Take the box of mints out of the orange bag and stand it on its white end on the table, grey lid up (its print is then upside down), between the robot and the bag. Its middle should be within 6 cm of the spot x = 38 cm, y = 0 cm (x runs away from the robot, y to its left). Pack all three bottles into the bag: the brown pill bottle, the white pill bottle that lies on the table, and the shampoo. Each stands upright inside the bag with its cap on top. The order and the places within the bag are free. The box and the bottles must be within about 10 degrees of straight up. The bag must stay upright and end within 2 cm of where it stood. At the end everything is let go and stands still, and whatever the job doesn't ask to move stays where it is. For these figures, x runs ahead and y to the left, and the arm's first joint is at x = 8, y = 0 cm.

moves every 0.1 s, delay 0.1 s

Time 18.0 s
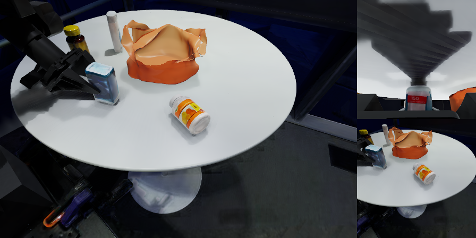C548 R457567332565575483527498596038

R500505501499498498490
R499504501
R499504501
R499504501
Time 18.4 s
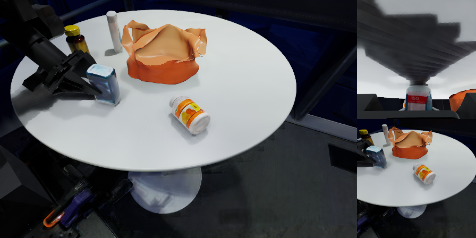C548 R457568332566573484526498596038

R499504501
R498504501
R498504501
R498503501
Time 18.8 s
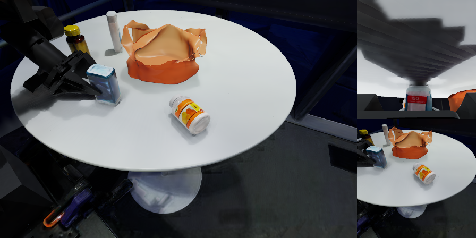C548 R457568332567572484525499597038

R499503501
R499503500
R499503500
R499503500
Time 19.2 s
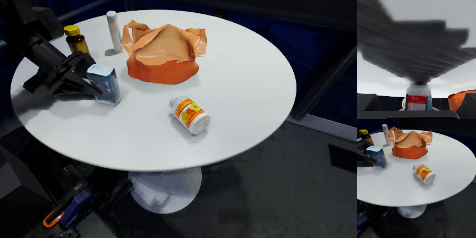C548 R457568332567572483525499597038

R499503500
R499503500
R499503500
R499503500
R499502500
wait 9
R499501500500500501518
R499501500500500501518
R499501500500500501517
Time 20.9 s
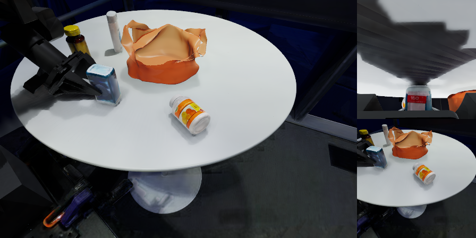C548 R456569333566574484525499597048

R503494498498500496500
R505492497497500495500
R505492497497500494500
R505491498497500494500
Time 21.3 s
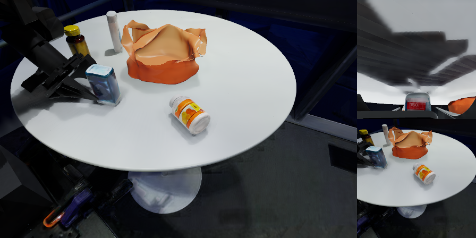C548 R456571333563576485525498597055

R494483500498500495500
R484475504499500497500
R474466509502502501500
R469459512506505504500
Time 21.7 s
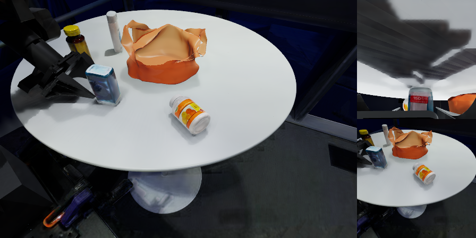C548 R453567333566573483523502597055

R475452509510510509519
R480450504511514514519
R500452498511517518509
R516457494511518520500
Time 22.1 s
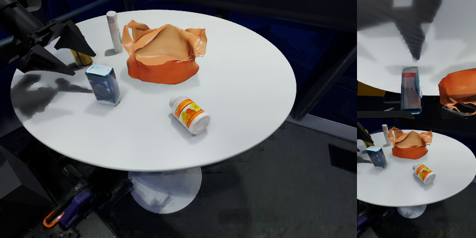C548 R447553339561578486529494595075

R530469487509517519500
R533479485508514517500
R526488490507508515500
R527492492508506514500
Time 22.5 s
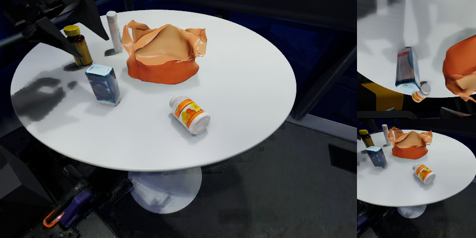C548 R459544336545587482550492586074

R530494494510506513500
R533495495510506512500
R534498495510506510500
R535503496510506509500
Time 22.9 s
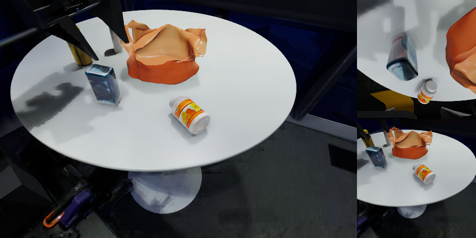C548 R470542330534593483561492579074

R535507495509506509500
R537508495510506507500
R539508496510506505500
R539507495511507503500
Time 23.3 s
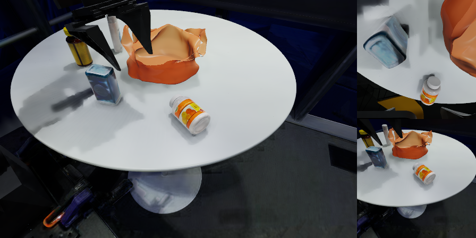C548 R482545324524596485570494571074

R528504501509504502500
R528506500509504500500
R530507498508504499500
R534508497508505498500
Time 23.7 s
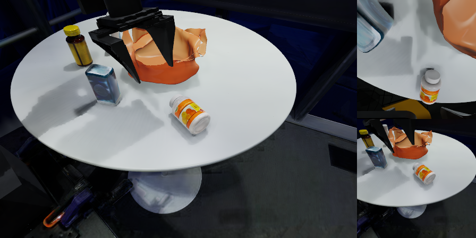C548 R491548320520597487576493565074

R531507497508505498500
R528505498507503497500
R523503502507500497500
R521502503506499497500
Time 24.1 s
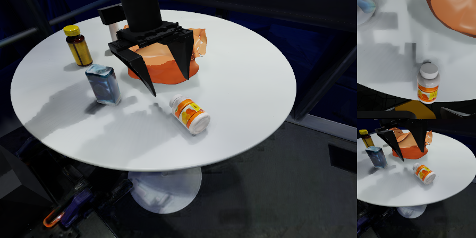C548 R499552315519597488580491559074

R519502504506499498500
R518501503505500498500
R516500504505500498500
R515500505505499498500
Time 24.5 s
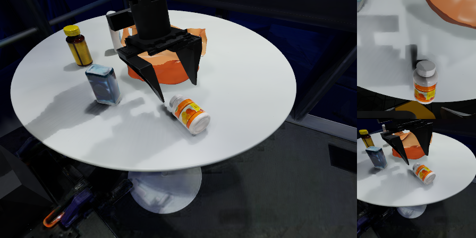C548 R502554314519598489581490558074

R514500505505499498500
R514501504504499498500
R513501504504499498500
R511499506504499498500
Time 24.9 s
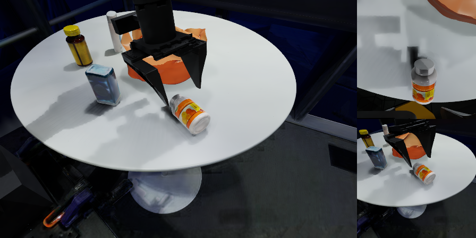C548 R504555313519598490581490558074

R510497507504499497500
R508496507504499497500
R508496507504499498500
R507497507504499498500
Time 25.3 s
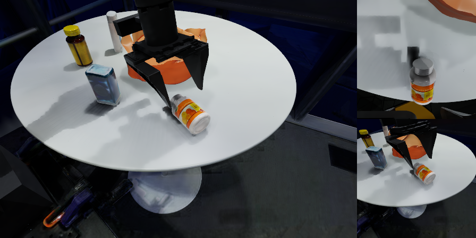C548 R505555313520598490581490558074

R507497506504499498500
R506497505504499498500
R505497504503500499500
R503498503
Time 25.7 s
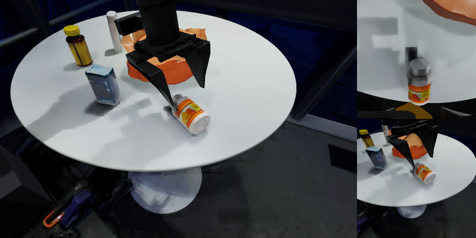C548 R506555314521598492580488559074

R501498502
hold
R498502499
R498502499
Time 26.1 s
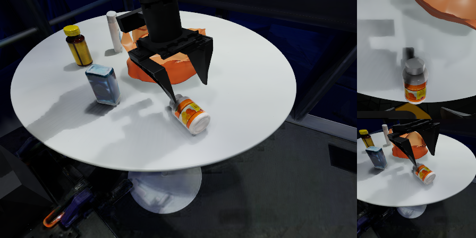C548 R507554315522597494580486558074

R498502499
R498502498
R498502498
R498502499
R498502499
R498501499
R500516500499500502500
R501531501498501503500
R502540502498501503500
R503543503
R504538504
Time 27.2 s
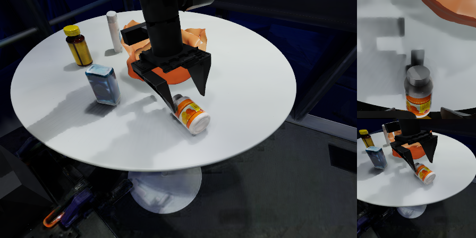C548 R507563315517598491580491559074

R507527506502501497500
R507519506502501496500
R507510506502501496500
R505504504502501497500
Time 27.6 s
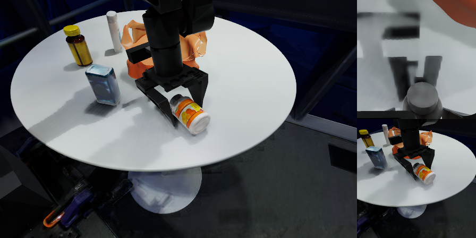C548 R507572315516598491581492559074

R503502502
R502501501
R501502501
R500502501
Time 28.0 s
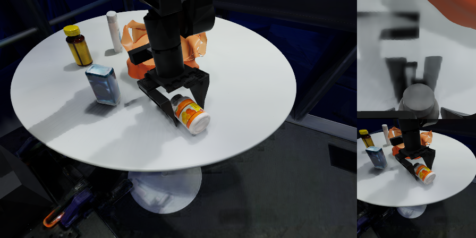C548 R508573315518598492581490558074

hold
hold
R500500500500500500464
R500499500500500499464
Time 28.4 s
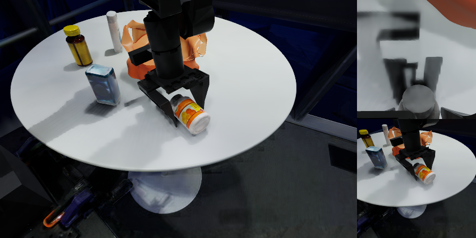C548 R508573315518598492581489558067

R500499500500500500477
R500499500500500500487
R500499500500500500487
R500499500500500500487
R499482501502500499490
R499464502504501498490
R499450508512502496490
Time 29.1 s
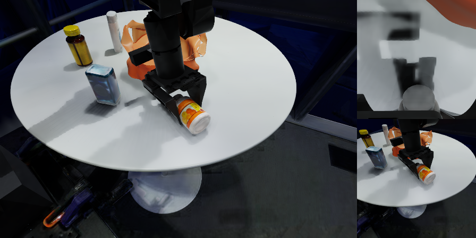C548 R508573315518598492581490558052

R501436515520504493490
R504443516519503492490
R506458511513502493490
R505477506507501496490
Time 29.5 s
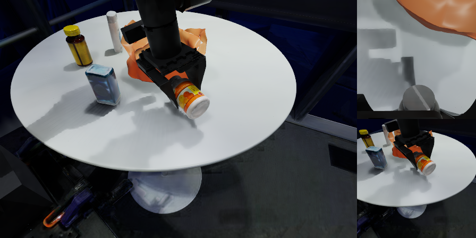C548 R507561318521598504582480554052

R503487503503501498490
R503487502503501498490
R504487501502500498490
R504487501502500497490
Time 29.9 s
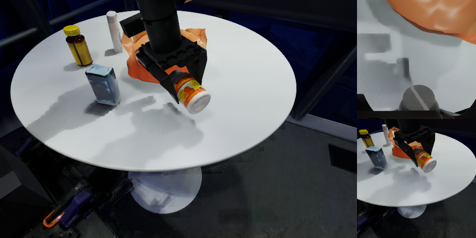C548 R507560319521597507582478553052

R504488501502500497490
R502491501
R502493501
R502495501
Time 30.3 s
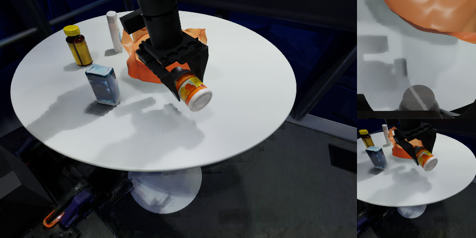C548 R507558319523597508582476552052

R501497501
R501499500
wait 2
R497486514505501499490
R494471529511502498490
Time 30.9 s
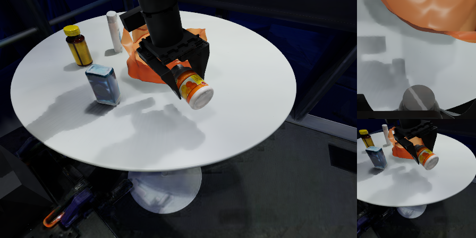C548 R508557320524597509582475552052

R492463539519504497490
R489462545524505497490
R486470546527505499490
R488478547528506501490
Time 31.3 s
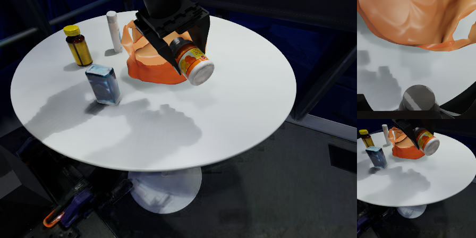C548 R507545328529593524583463543052

R490484549529506503490
R490487551530506504490
R489491552530506505490
R487495552530506506490
